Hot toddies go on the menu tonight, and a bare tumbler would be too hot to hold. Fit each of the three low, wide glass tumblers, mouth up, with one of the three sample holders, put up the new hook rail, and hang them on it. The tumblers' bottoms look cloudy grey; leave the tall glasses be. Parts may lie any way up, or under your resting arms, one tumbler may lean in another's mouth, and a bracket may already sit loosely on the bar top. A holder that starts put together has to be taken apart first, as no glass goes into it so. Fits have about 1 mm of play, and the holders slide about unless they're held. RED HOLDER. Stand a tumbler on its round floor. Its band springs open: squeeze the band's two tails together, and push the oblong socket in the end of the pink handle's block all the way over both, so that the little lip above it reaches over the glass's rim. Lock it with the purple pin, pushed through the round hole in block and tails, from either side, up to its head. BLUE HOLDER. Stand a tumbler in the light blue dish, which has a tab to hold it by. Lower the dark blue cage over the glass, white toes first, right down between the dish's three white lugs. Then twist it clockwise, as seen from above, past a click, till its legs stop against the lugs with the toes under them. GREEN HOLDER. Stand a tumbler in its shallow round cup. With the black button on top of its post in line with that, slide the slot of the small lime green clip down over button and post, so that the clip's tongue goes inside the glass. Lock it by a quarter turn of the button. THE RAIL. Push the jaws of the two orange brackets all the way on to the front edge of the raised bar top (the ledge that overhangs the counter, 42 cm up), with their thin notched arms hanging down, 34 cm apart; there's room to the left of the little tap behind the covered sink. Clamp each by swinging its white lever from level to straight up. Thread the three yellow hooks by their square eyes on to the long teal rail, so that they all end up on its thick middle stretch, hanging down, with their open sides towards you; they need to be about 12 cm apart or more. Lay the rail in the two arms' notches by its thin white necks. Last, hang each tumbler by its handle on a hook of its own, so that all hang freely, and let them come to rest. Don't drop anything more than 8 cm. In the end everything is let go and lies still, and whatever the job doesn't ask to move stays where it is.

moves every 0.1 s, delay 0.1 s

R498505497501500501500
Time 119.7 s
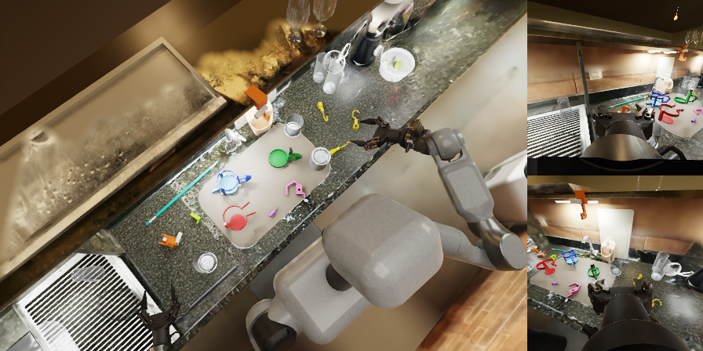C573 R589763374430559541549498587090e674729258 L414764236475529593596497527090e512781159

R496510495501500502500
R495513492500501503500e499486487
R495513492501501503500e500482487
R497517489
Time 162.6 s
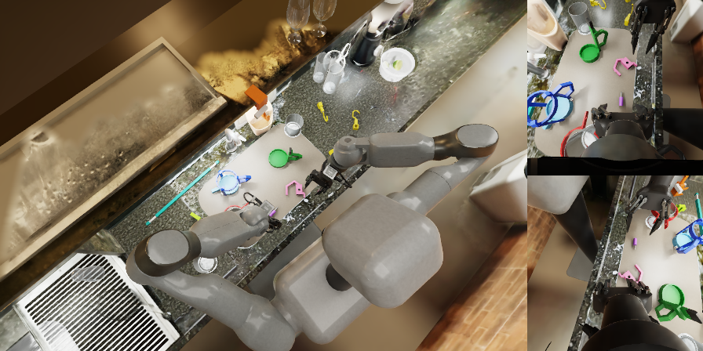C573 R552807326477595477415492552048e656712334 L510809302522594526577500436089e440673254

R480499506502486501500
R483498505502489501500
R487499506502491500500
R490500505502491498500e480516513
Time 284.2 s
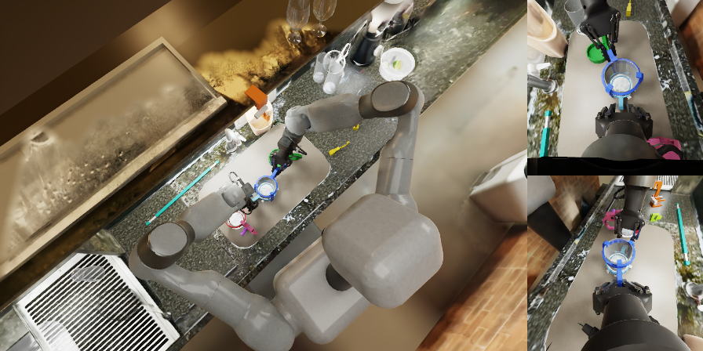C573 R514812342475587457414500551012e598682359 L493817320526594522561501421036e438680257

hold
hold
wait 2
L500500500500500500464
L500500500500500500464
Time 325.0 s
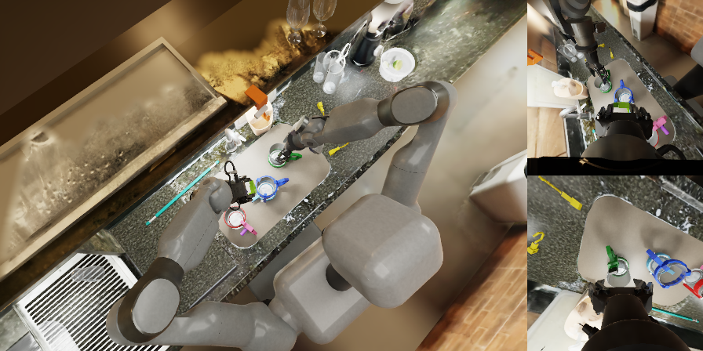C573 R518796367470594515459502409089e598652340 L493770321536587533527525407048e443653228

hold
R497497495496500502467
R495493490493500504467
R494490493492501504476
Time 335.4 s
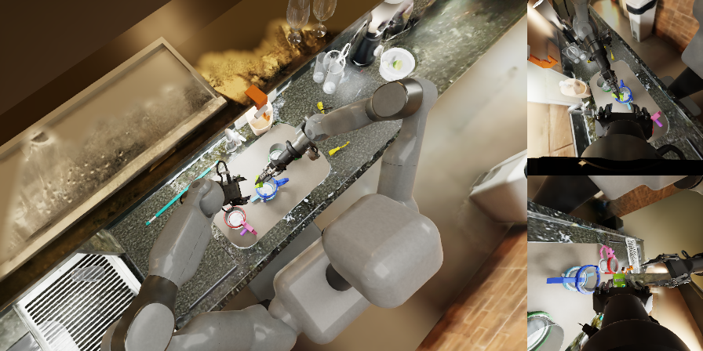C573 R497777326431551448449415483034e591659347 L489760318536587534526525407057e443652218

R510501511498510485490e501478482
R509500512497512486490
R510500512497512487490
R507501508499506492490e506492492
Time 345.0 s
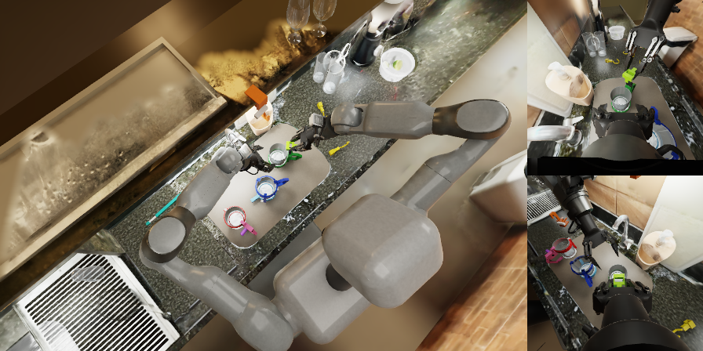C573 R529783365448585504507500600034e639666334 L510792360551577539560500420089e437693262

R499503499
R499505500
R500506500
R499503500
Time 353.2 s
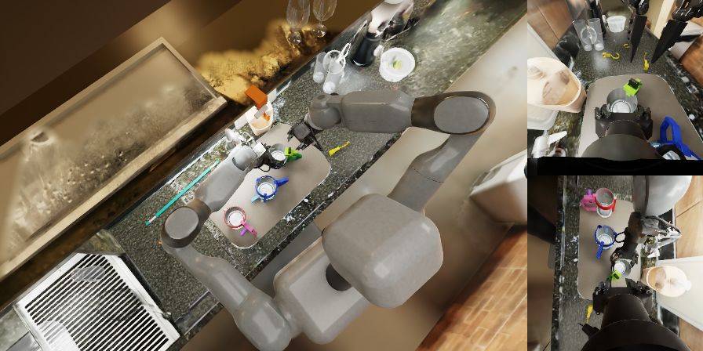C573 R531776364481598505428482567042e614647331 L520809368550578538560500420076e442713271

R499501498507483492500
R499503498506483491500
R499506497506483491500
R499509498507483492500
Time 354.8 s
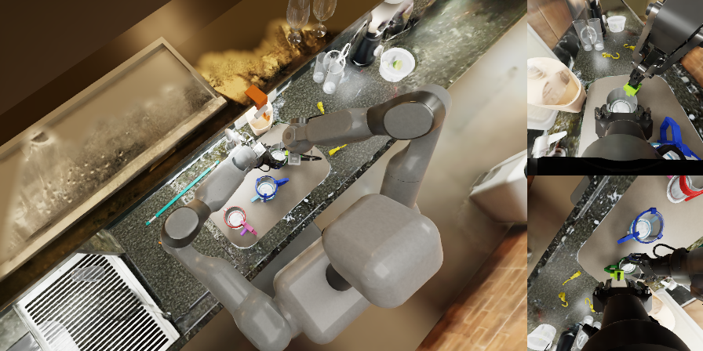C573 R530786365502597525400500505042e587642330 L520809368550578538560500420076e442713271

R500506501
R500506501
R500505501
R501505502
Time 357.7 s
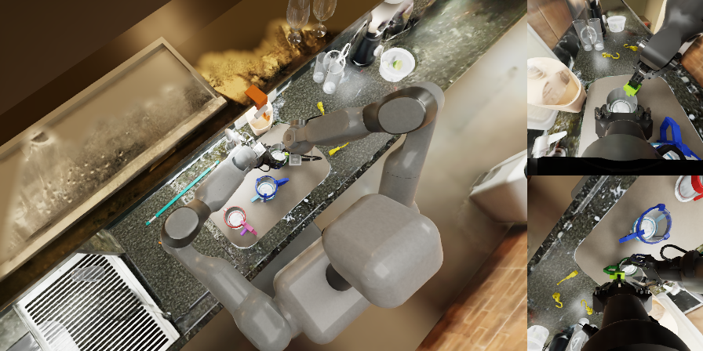C573 R530791366499597525400500493009e587646334 L520809368550578538560500420076e442713271

R500499500500483500492
R500500500500483500492
R500500500500482501492
R500500500500482501492
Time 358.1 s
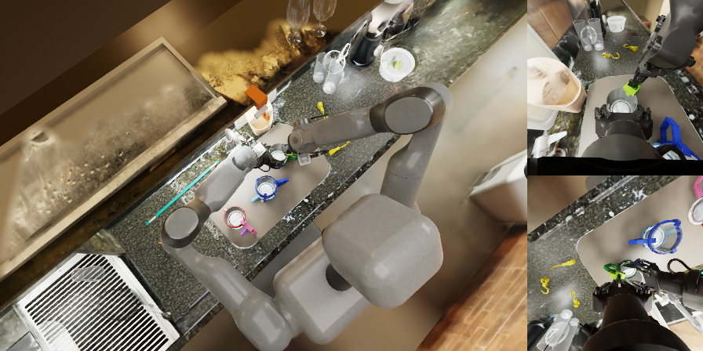C573 R530791366492597524406501467009e591645334 L520809368550578538560500420076e442713271

R500500499500483500492
R500500499500483500492
R500500499499482500492
R500500499499482500492
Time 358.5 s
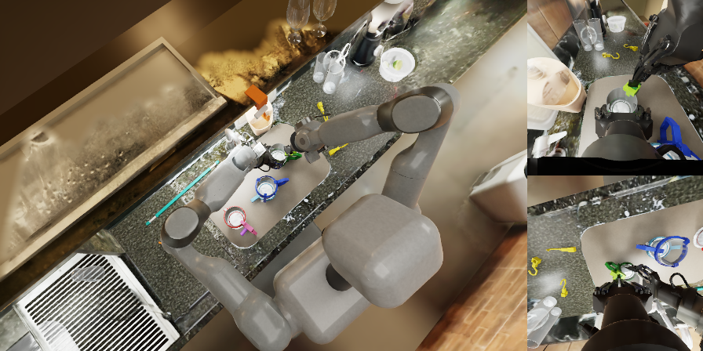C573 R529791366486597521418501442009e595645334 L520809368550578538560500420076e442713271

R500500500499483500492
R500500500499483501492
R500500500499483501492e519508506
R500500500500483501492
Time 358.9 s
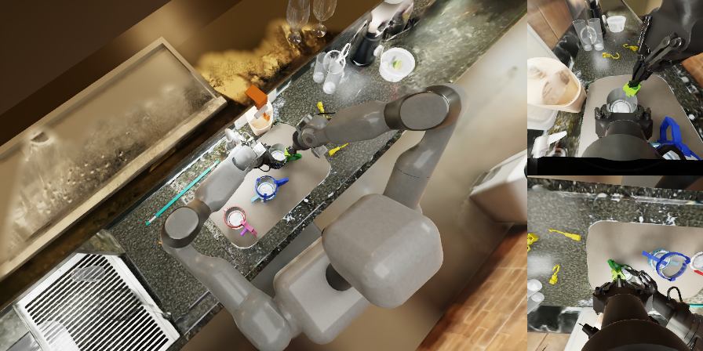C573 R529791366481597516437501422009e601647335 L520809368550578538560500420076e442713271

R500500500500483500492
R500500500499483500492
R500500500499482500492
R500500501499483501492
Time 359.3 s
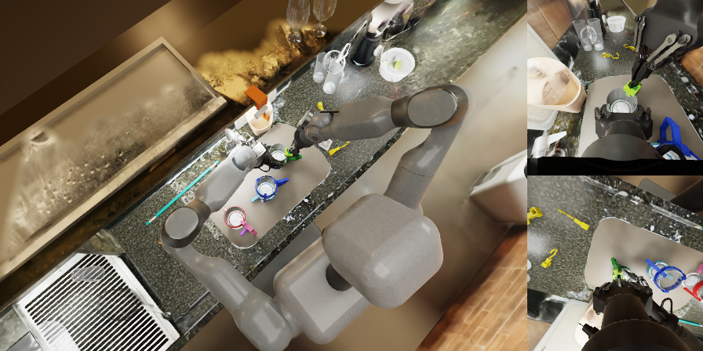C573 R529791366478597510460501408009e605649337 L520809368550578538560500420076e442713271

R500500501500483501492e499500500
R500500501500483500492e494497499
R500500501500482499492
R500500501500482500492
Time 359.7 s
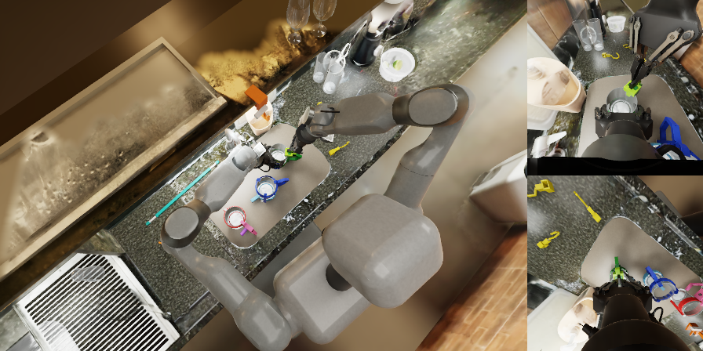C573 R529791365476597504486500401009e606650338 L521809368550578538560500420076e442713271

R500500501500482500492
R500500501500491500492
hold
R498500499
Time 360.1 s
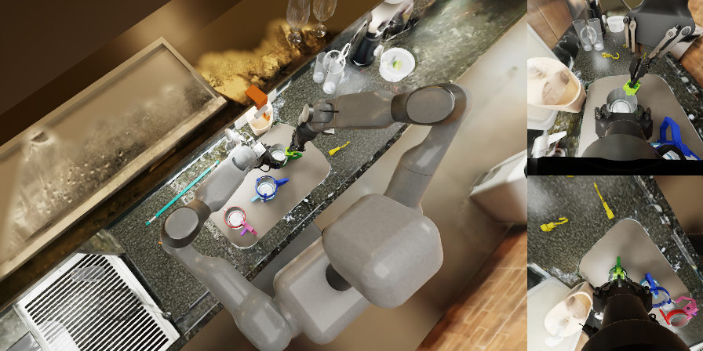C573 R529791366476597500501501400009e606651338 L520809368550578538560500420076e442713271

R498500499
R498500499
R498500499
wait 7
R498500498499499501514 L501500500500500500514
R498500498498499501512 L501500500500500500514
R500500499499500501509 L501500499500500500511
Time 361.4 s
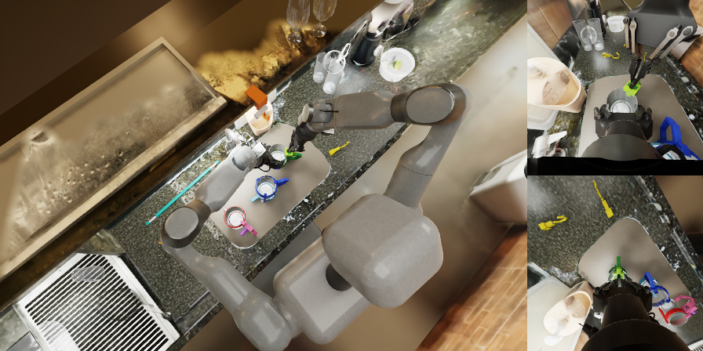C573 R528791364475597498502499400019e606651338 L520809368550578538560500420087e442713271

R502500503
R503497501 L498495497
R504495500 L495491495
R504494500 L492487494
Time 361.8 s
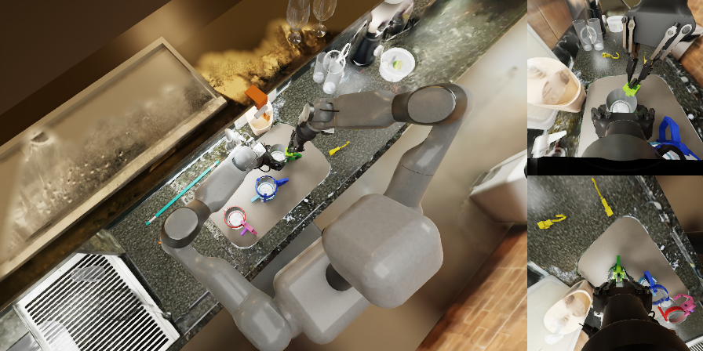C573 R528790365474596499502499400020e607651338 L519808367550578538560501420089e441712270

R505494500 L493487494
R505494500 L493487493
R505494500 L493487493
R505495500 L495490495
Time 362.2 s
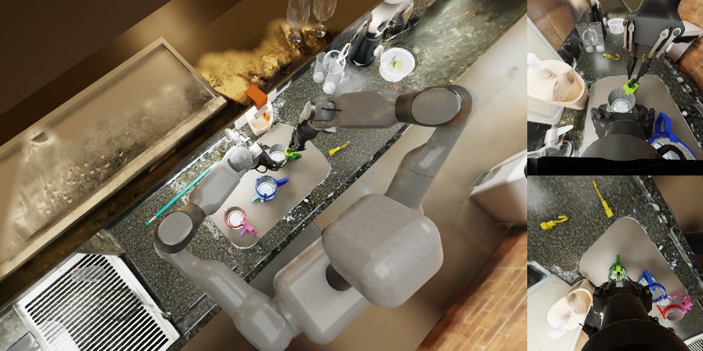C573 R528787365473596499502499400020e608650337 L516803365550578538560501420089e438709267

R507494503500502499500 L495490495
R508492506499504499500 L494489494
R508490507499505499500 L492487494
R508490509500505500500 L493487494
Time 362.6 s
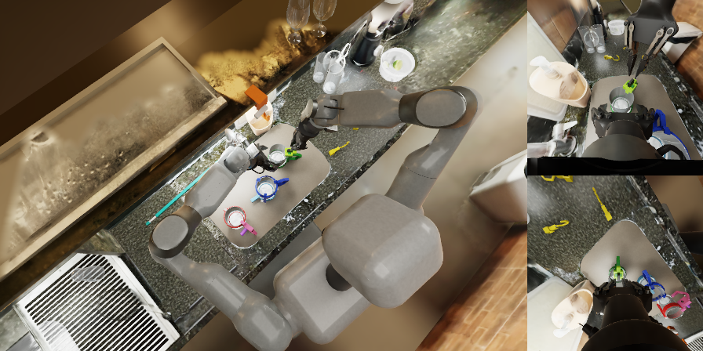C573 R530784366474597499497499400020e610648335 L514799363550578538560501420089e436706264

R508490508500505500500 L493488493
R508490508500505500500 L493488493
R506492507500504500500 L495490495
R506493507500505500500e499494493 L501492492e498487495
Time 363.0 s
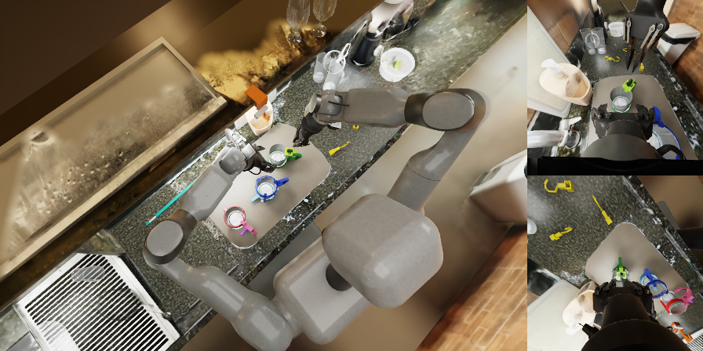C573 R532781369474597501491499400020e612647332 L511795361550578538560501420089e434703261

R507494508500505499500e498494493 L505493488e498486494
R508494510500505499500 L505494486
R508494510500506500500 L505495486
R508494510500506500500 L505495486500499500500
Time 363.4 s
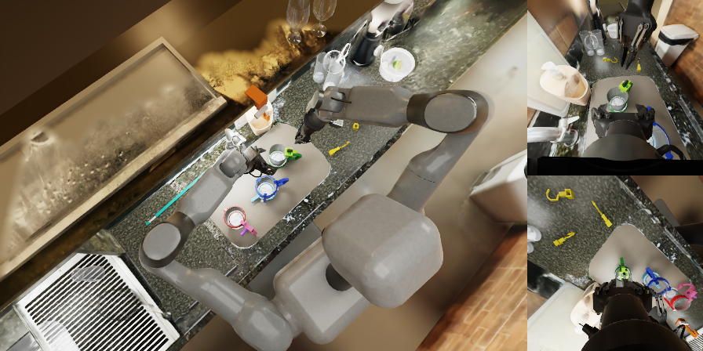C573 R534779372475597503484498401020e612646330 L513793356550578538560500420089e433699258

R508494510500506500500 L506494486
R507494510500506499500e497495494 L506493486e499485494
R505497507500504499500e495495495 L504496491e502483498
R506497507500503499500 L504498491
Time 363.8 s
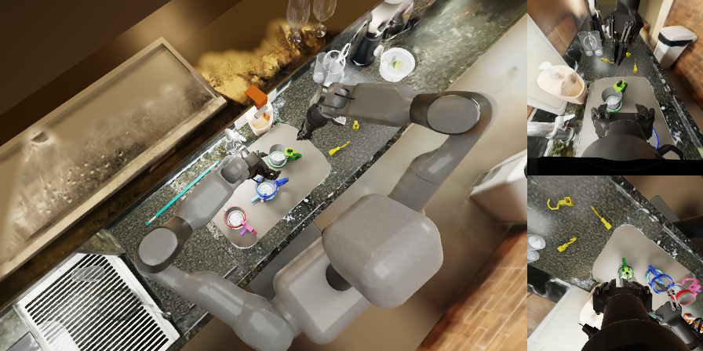C573 R536777374475597504477498403020e613645329 L514790352550578539561501421089e432697256

R508498508500504500500 L507499488
R508497510500505500500 L508497486
R508497510500505500500 L507497487
R508497510500505500500 L508497487500499500500e501488496
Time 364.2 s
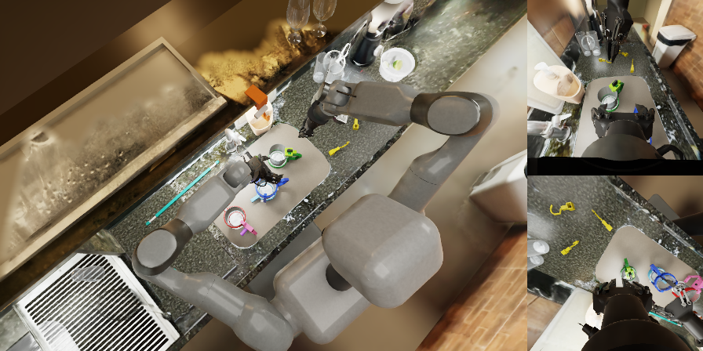C573 R538776377475597506472498404020e612644328 L517790347549578539561501421089e432694255

R508497510500506500500e498497496 L509497486e502486497
R508497510500506499500e497496496 L509497485
R508497511500505499500 L509498486
R506498507 L505498491
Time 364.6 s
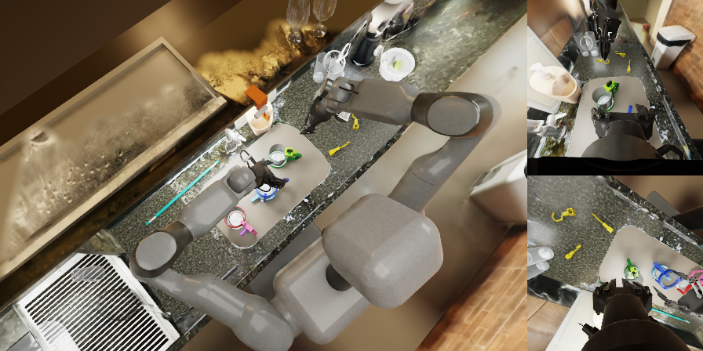C573 R540775381476597507465498406020e612643327 L520789342549578539562501421089e432691253

R507499508500503500500 L501498490
R508499509500505500500 L498497487e499488492
R509499511500506500500 L498498484500499499500e499486490
R509499511500505499500 L498498484
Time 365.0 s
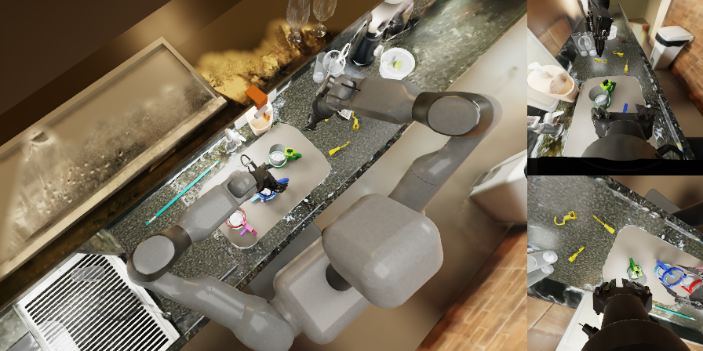C573 R542774384476597508460498408020e613643327 L520788338549577540562500422089e431689250

R510499512500505499500 L497499484
R510500512500506500500 L498498485
R510501511500506500500 L498498485
R509500509499505500500 L499497486500499500500
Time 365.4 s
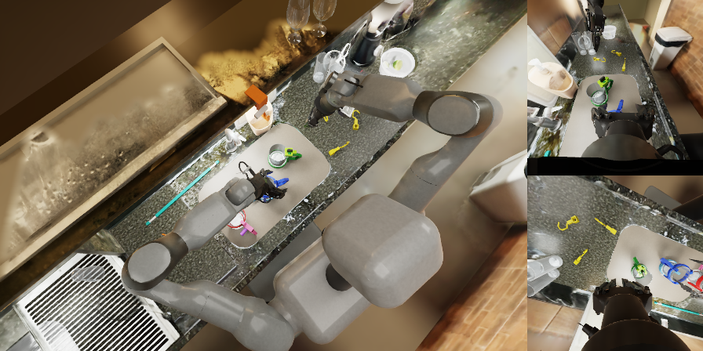C573 R545774388477597511453499412020e613644327 L519788332549577540563500422089e430686246

R508500509499505499500 L494498489e499491490
R509501510500505499500 L490499490e499491489
R510501511500505499500 L487500492
R510501511500505500500 L488500492
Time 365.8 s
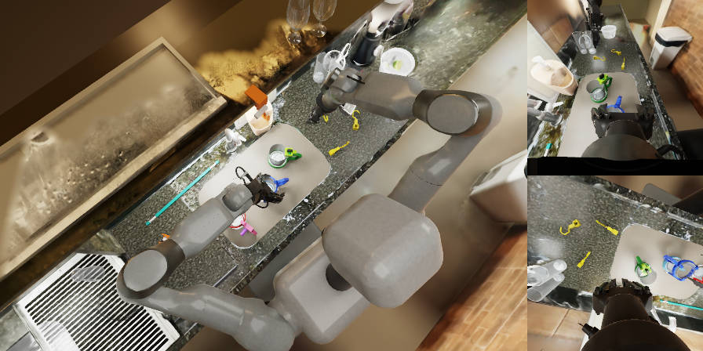C573 R547774391478597512448499415020e613644328 L516787328549577540563500423089e429684241

R510501511500505500500 L488499491
R510501510499505500500 L488499491
R509501511499505500500 L488499492
R509501511500505500500 L488499492
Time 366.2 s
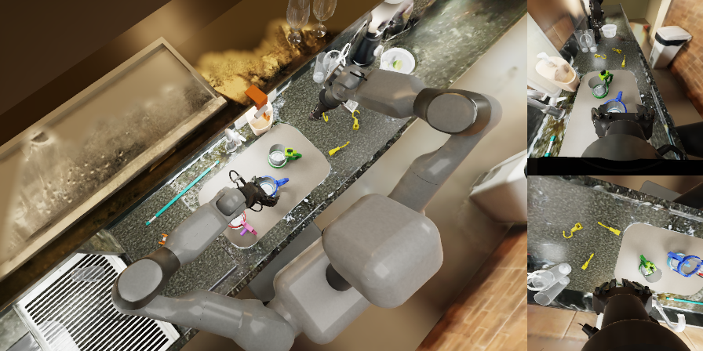C573 R550774395479597513442498418020e613644328 L511787325549578540563500423089e427684236

R508501507500504499500 L492499495
R508501506500504499500 L492499495
R508501508500504499500 L490499494500499500500
R510501510499505500500 L487500494
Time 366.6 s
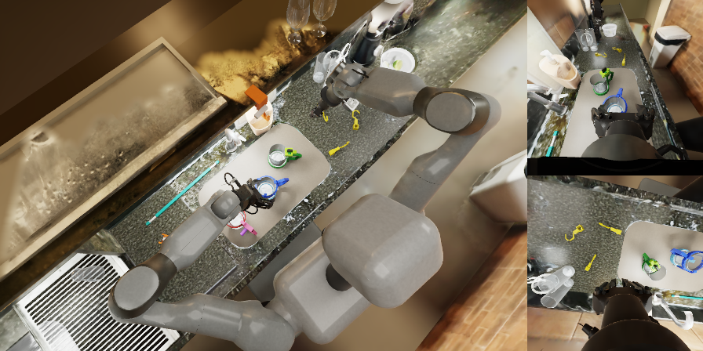C573 R552774398480597514438499422020e613645329 L506787323548578541564500423089e426683231

R510501511499505500500 L487500493
R510501511500505499500 L487499494
R510501510500505499500 L486499494
R510501510500505500500e505505504 L486499494e496505483
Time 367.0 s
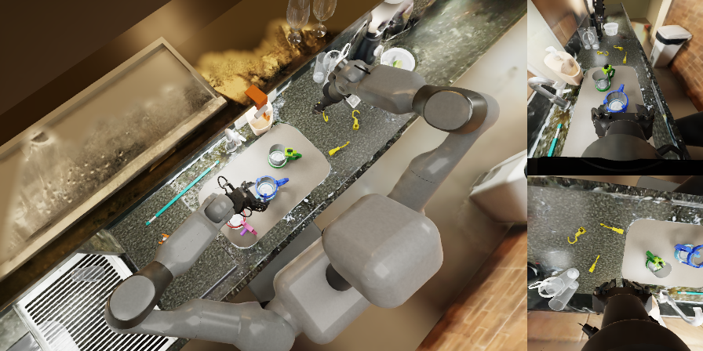C573 R554774402481597515433499426020e613645330 L501787320549578540564500423089e425684226

R510501511500505500500e506506504 L485499495e496506483
R506501506499504500500 L490500497
R505502507499504500500 L490500497
R507504508500504500500 L488500496
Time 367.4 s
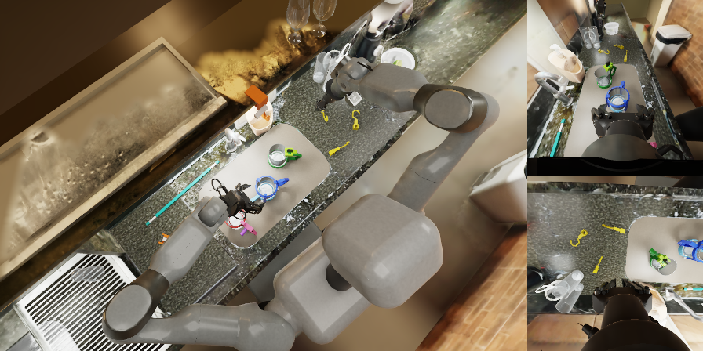C573 R557774405482597516429498430020e613647331 L497787318549578540564500423089e424685221

R508505509500504500500 L485499496
R509505509499505500500 L485499495
R509505510500505499500 L485499495501499500500
R510506510500505499500e506508506 L485499496e498506484
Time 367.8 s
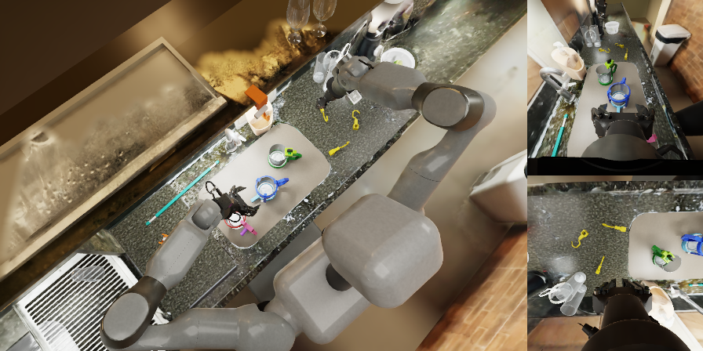C573 R559776409483597517424498435020e613648333 L491787316548577541564500423089e423685216

R509506509499505500500e509509507 L486500495
R506505508499505501500 L485500495
R505503506500503500500 L490500497
R505506505500503500500 L489499498
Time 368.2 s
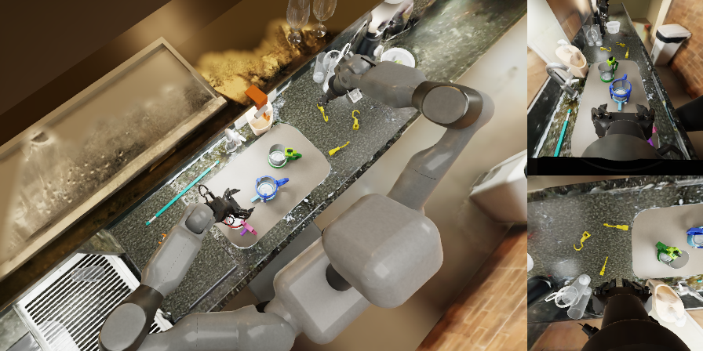C573 R562778412484597518421499439020e614650335 L486787314548577541565500424089e423687211

R506510507500504500500 L488499495
R508512507499505499500e506511509 L484499495500498500500
R508512507499505499500e508512509 L485499495
R504512507500504501500 L485499495e499508486
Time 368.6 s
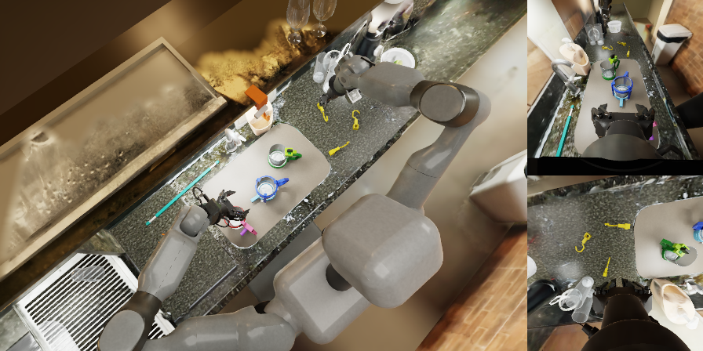C573 R564781414486597519417499444020e614652337 L481787312548577541565500424089e423688207

R505512507500504501500 L485499495e499509486
R506512506499505500500 L486500496
R507512507500505500500 L486500496
R505508505e509511506 L490500497
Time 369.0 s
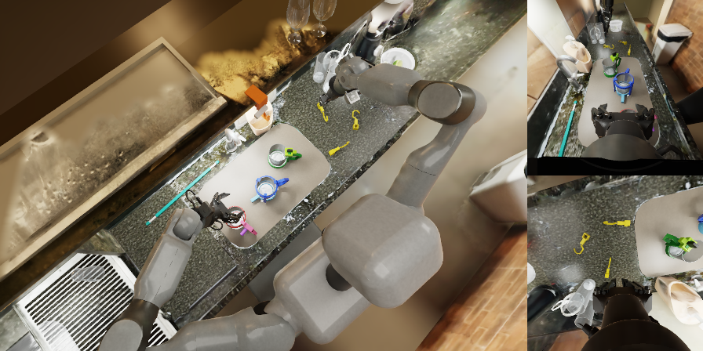C573 R565786417487597520414499449020e615656340 L476787310548577541565500424089e423690202

R505509504499503500500e511513507 L489499497
R502511505499503501500 L487499495
R504514505500503500500 L484499495
R505515504500504500500 L485499495
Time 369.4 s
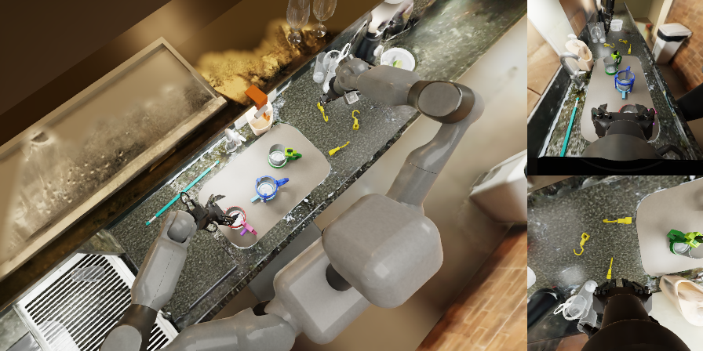C573 R567790419488597520412499453020e617660342 L471787308548577541565500424089e423691199

R505514504499504500500e506513508 L485499495e500508487
R505513505499503500500e508514508 L485500495e500509487
R503514505500504501500 L485500496
R504515505500504500500 L485499496500499499500
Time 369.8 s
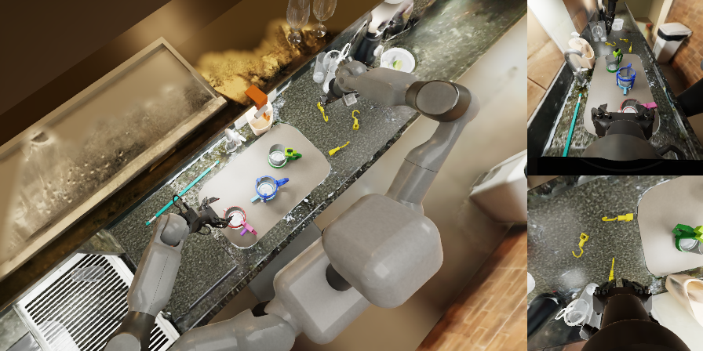C573 R568795421489597521409499458020e618663345 L466787306548577541565500424089e423693195

R504510502 L489499497
R504509503500502500500e507511505 L489500497
R504511505500503500500e508513506 L488500495
R504514505499504501500 L485500494
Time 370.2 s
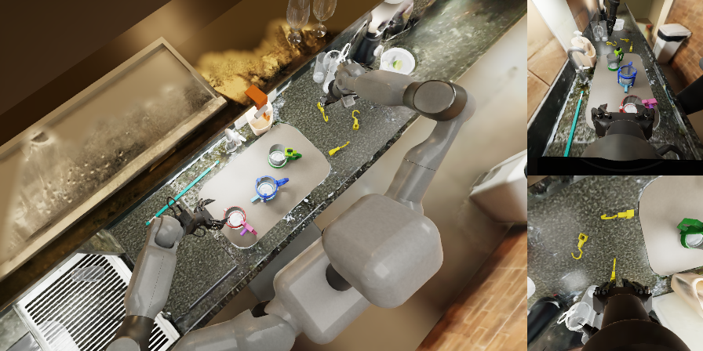C573 R569799422490597521408499461020e618667347 L462787304548577541566499424089e424694192

R504514505500504500500 L485499495
R505514505500503500500 L485499495501499500500
R504515504499503500500 L484499495e502508489
R505514506500504500500 L485500494
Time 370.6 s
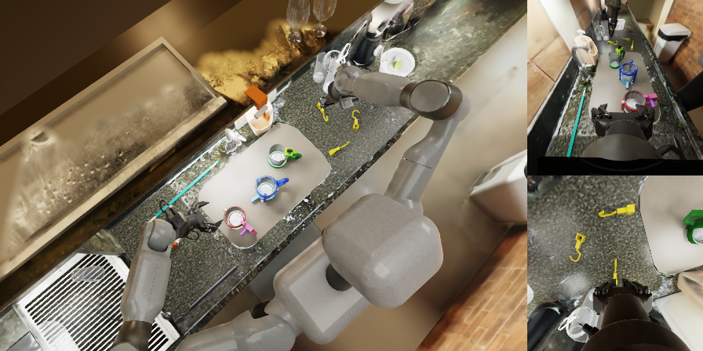C573 R570804424491597521406499466020e618670350 L456787301548577542566500425089e424695189

R505514505500504500500e504513506 L485500496
R504510503e506511504 L490500497
R502505501 L489500497
R502501500 L488500495500499500500
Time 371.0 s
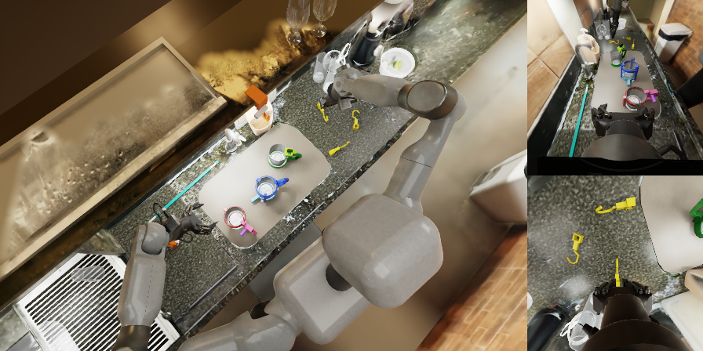C573 R571808425492597521405499469020e618674351 L452787300548577542566500425089e424696187

L484500495
L485500495
L484500496
L484500496
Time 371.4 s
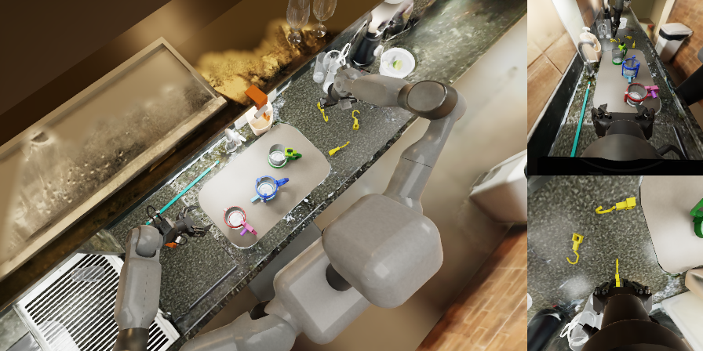C573 R571808425492597521405499469020e619674351 L446788298548577543567500425089e425697185

L484500495e501508494
L484501495e501508494
L489500498
Re504504500 L489501499
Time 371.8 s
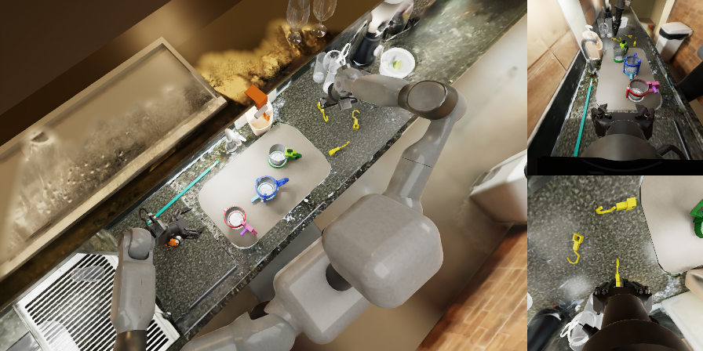C573 R571808425492597521405499469020e619674351 L441788296547577543567500426089e425699184

Re505504500 L487502500
L485504500500499500500
L485504500
L485504500
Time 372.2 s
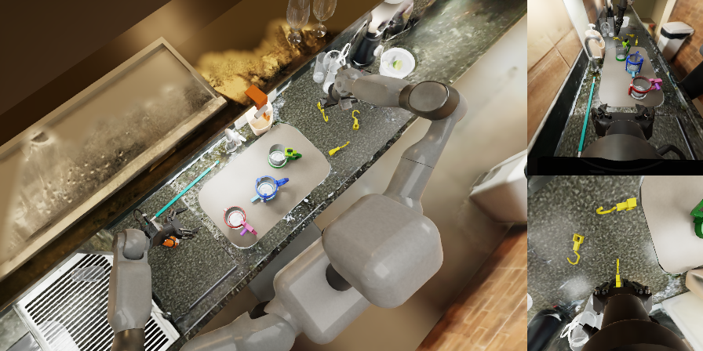C573 R572808425492597521405498469020e620675351 L435789296547577543567500426089e424699185

L485504501
L485504500
L485504500499499500500
L490502500
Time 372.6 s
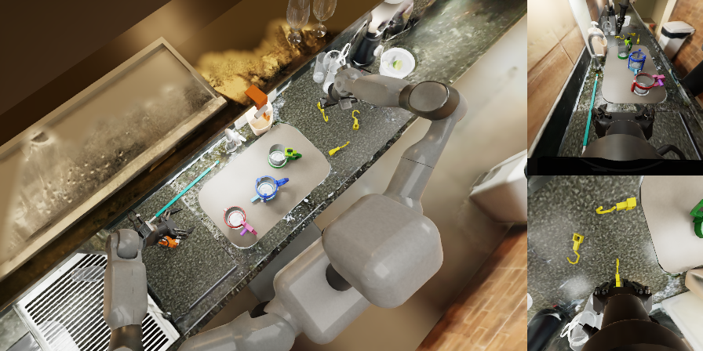C573 R571808425491597521405498469020e620675351 L430791297547577543568500426089e424699188

L491503503e498505503
L490505505e497506506
L488506506
L487506506
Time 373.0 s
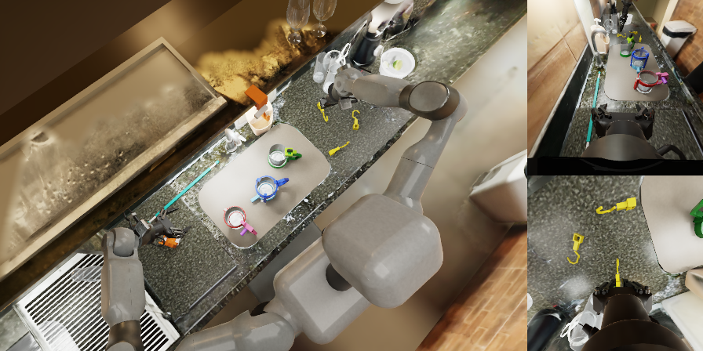C573 R571808425492597521405499469020e620675351 L426793298547577543568500426089e423701191

L487506506500499500500
L487506506
L487506507
L487506507
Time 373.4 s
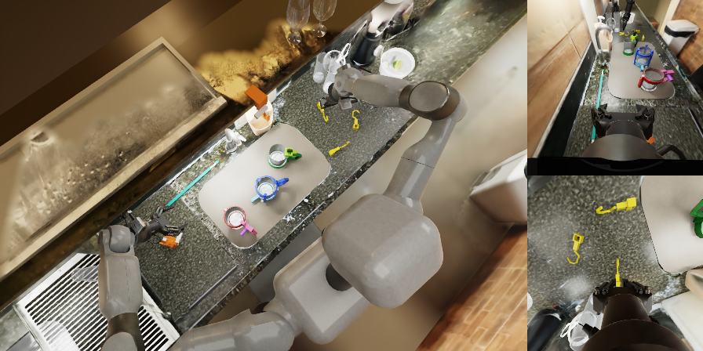C573 R571808425492597521405499469020e620675351 L421795301547577543568500427089e422701195

L491504504
L492504504
L491505506
L490507508501499500500
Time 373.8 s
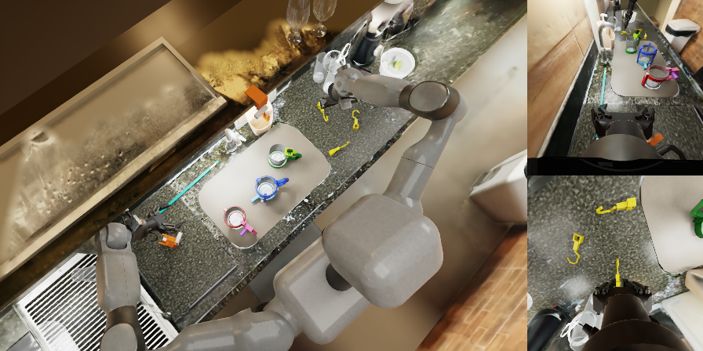C573 R571808425492597521405499469020e620675351 L418797303547577543568500427089e421702200

L489507508
L488507508
L488506509
L489507508
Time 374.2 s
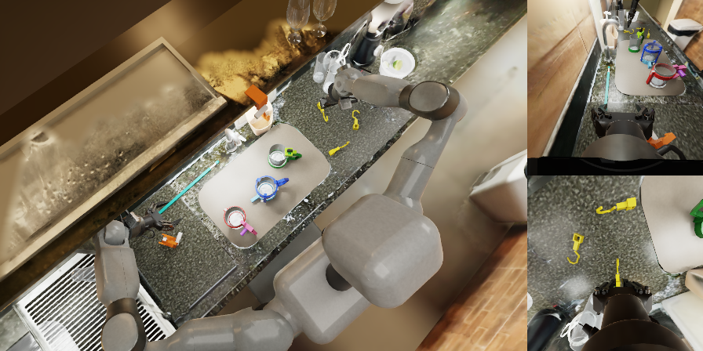C573 R571808425492597521405499469020e620675351 L414800306546577544569500428089e420703205

L489507508e498510511
L492504505e499509506
L492504505
L492504506
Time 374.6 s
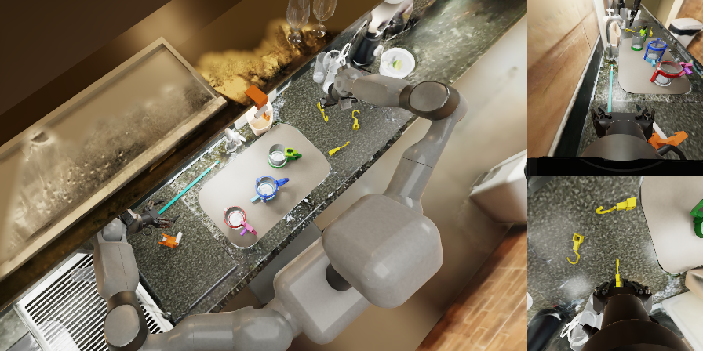C573 R571808425492597521405499469020e620675351 L410802309546577544569500428089e419706209

L493505506
L493504505500499500500
L493504504
L494503504
